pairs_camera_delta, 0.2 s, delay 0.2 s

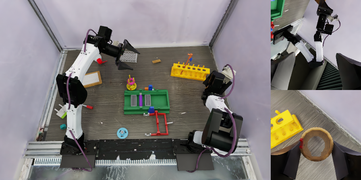R 467 -37 955, 60 -39 70, 73 62 -28, 60. L -7 -154 850, 90 24 36, 39 -82 -43, 87. Camera 950, -3 -50 -87

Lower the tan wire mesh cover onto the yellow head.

R: position x=-64 y=-12 z=-26 rotation rx=+7.9 ry=-11.0 rz=+4.9 grip=-14 | L: position x=+6 y=+2 z=-1 rotation rx=+0.1 ry=+0.0 rz=+0.1 grip=+1
